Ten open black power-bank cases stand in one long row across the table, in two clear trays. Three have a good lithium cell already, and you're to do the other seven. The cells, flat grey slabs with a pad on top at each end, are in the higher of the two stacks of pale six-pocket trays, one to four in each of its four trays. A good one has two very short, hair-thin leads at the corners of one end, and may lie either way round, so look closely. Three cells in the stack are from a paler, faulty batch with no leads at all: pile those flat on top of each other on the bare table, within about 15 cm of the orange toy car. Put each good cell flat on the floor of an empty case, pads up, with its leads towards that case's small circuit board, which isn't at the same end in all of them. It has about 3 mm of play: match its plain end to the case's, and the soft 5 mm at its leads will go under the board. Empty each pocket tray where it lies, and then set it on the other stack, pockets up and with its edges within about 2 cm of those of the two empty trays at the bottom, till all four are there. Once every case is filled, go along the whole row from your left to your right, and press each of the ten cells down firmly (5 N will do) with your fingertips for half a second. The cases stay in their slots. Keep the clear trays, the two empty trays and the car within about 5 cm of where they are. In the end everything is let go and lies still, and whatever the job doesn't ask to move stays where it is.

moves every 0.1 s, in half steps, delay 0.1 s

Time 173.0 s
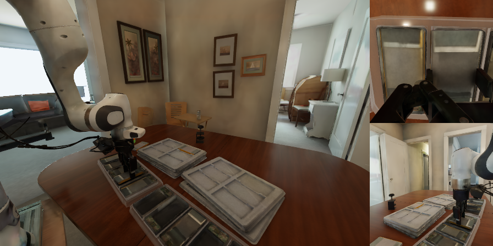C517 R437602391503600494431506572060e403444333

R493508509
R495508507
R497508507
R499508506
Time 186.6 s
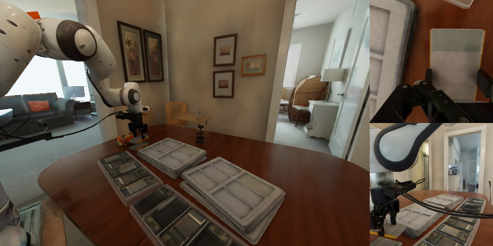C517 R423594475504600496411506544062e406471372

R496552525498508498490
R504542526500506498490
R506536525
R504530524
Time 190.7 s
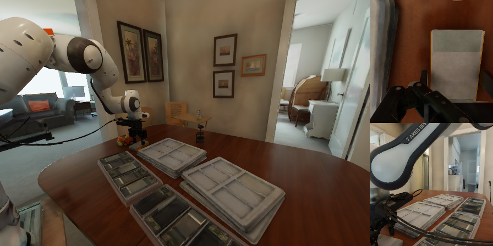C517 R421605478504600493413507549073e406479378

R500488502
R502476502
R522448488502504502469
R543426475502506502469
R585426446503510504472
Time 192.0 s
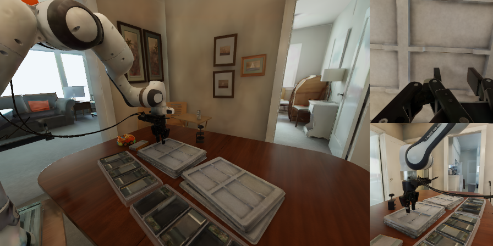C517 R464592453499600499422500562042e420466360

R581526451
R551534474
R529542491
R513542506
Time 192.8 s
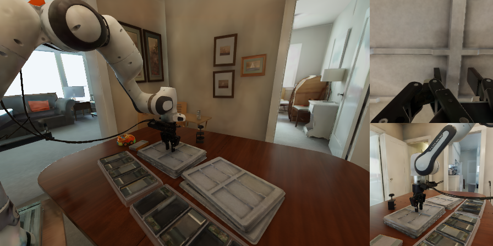C517 R477599443498600500423499564042e426468357

R510510513
R510510513
R510510513
R508508511
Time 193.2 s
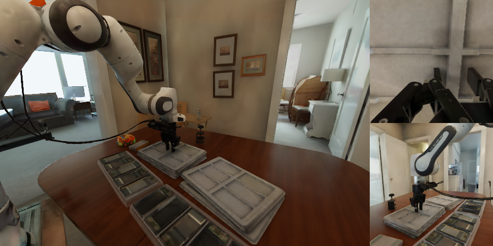C517 R477599443498600501423498564042e426468358

R506506511
R501502508
R501500504
hold
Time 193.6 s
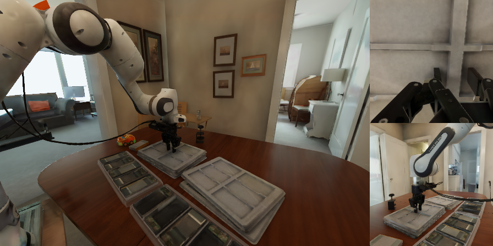C517 R478601445499600501423499564042e426470359

hold
R499498496
R497498496
R497498496
R497498496
R497498496
R497498496
R498498498
R497498496
R498498498
R497498496
R497498496
R498498498
hold
R498498498500500500460
R498498498500500500460
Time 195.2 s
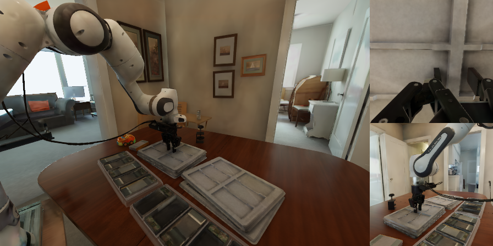C517 R478601445499600501423499564041e426470359

R498498498500500500461
R498498498500500500471
R498498498500500500480
R500498498500500500484
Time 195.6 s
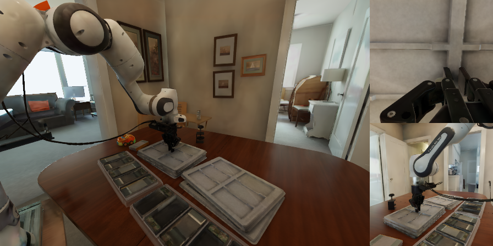C517 R478601445499600501423499564016e426470359

R500498498500500500484
R500498498500500500484
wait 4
R500484500
R500472500
R505458495
R511448490
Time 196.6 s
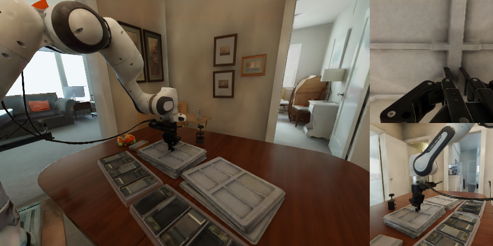C517 R478599445499600500423499564016e426469358

R536452460500504500490
R562460433500506502490
R595474398500510502490
R618484376498514502490
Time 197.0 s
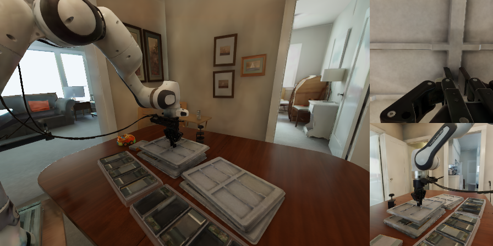C517 R483591440499600500424499565016e425465354

R629492366498516500490
R627496367498516500490
R623496371500516502490
R620496376500516502490
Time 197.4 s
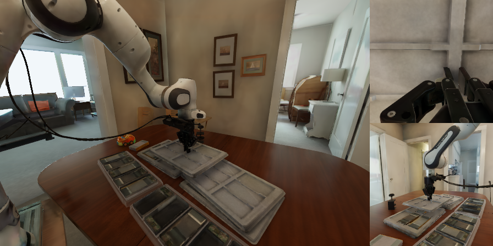C517 R503589419499600499430500572016e430463346

R623496379500516502490
R629494382500516500490
R630498390500514500490
R631504396500514500490
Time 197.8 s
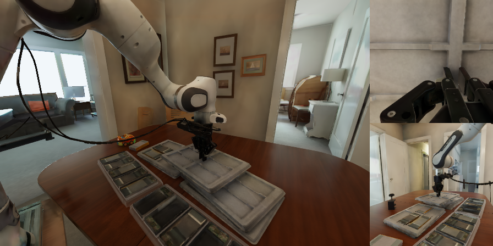C517 R521588397498600498437500577016e435464340

R620522414500510502490
R610536428500506502490
R586554456
R567564477
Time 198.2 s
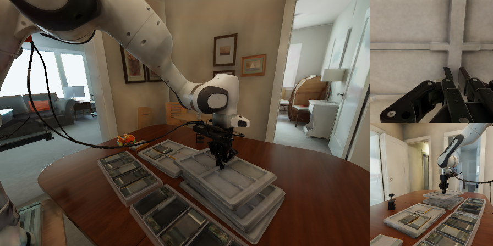C517 R537588379497600498441500581016e441467335

R546562497
R534554509
R530544511
R530538511
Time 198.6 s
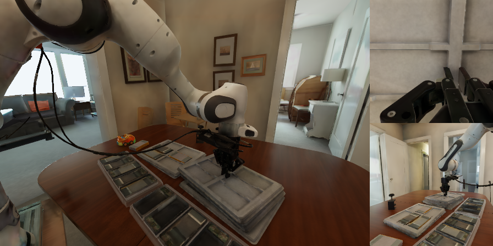C517 R539594377495600498441499581016e445471335

R530528513
R530522511
R530518511503500495490
R528518512503500495490
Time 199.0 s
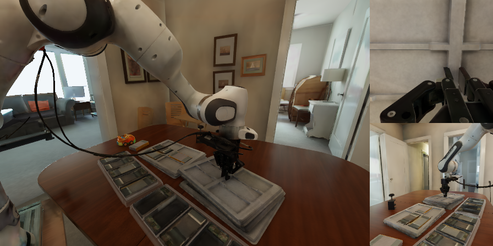C517 R539596377495600497441499581016e446473335

R528518512503500495490
R528518510
R524518508
R517514505
R511508502
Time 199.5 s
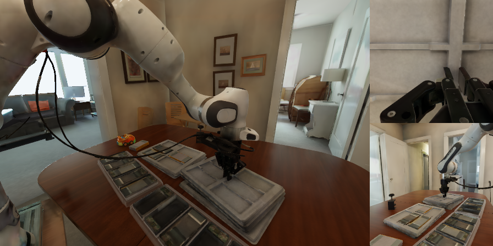C517 R541598379496600499441499581016e447475336

R506500501
R502496500
R498496498
R496496499
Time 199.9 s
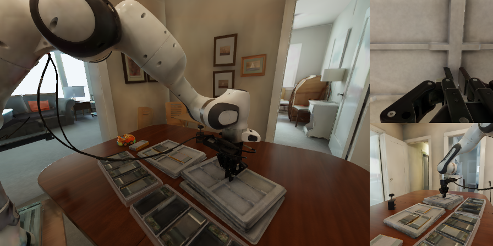C517 R543599379497600499441499581015e448476336

R494498499
R494498499
R494498499
R494498499
R494498499
R494498499
R494498499
R494498499
R493498497
R495498497
R495496497
R495496497
R498496498
R498496498
R498496498
hold
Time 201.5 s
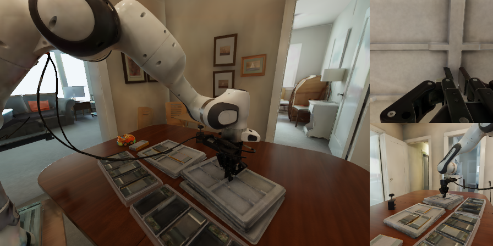C517 R543599379497600499441499581015e447476336

hold
hold
hold
hold
R500502500500500500527
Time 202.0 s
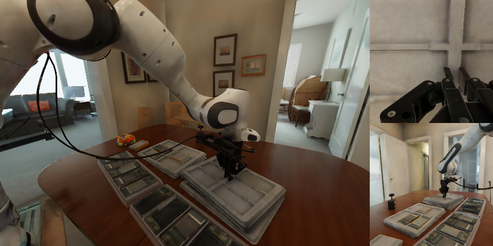C517 R542598379497600499441499581015e447475336

R502502500500500500527
R502500500500500498526
R502500500500500498518
R500502500500500500509
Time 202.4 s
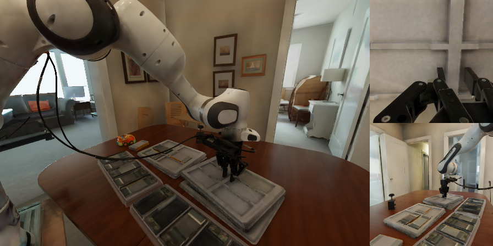C517 R542598379497600499441499581037e447475336

R500502500
hold
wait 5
R500490502500502500540
R500476502500504500540
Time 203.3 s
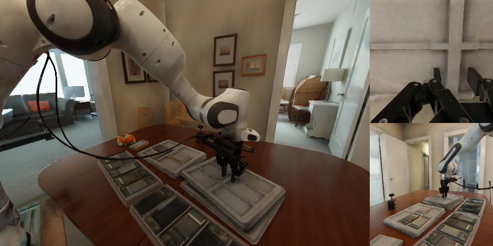C517 R542598379497600499441499581043e447475336

R479464524500518500540
R459454545500532500535
R421460579502556502526
R391472606502576502517
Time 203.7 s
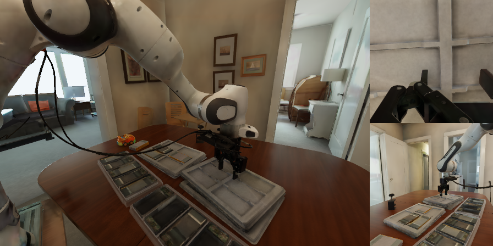C517 R540595382497600500449498586076e445473337

R371488622502594502508
R368498624502606500500
R371504622501614496500
R376506615503618495500
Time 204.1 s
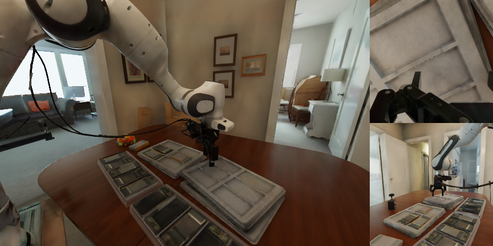C517 R522593402496600504492496600089e437468343

R382508610503612493500
R387508607503604493500
R402516595501584496500
R414524584501566496500
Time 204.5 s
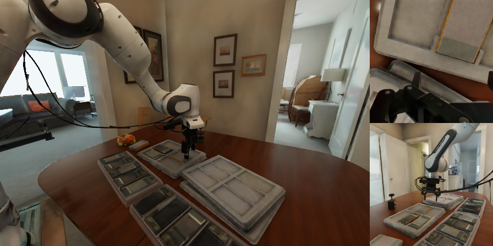C517 R502595421500600506544495590089e427465352

R443538562501542496500
R464550544501526496500
R490552524501516496500
R506548513501510496500
